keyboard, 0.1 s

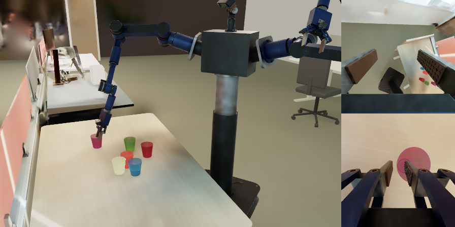R -465 803 1768, -36 93 -6, -49 -13 86, 24. L 605 181 1301, -30 82 -49, -94 -35 0, 75. Base. Head -47 46. Camera 893, 0 34 94, 100 0 0

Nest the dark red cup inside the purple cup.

R> d8 r14 s1 q1
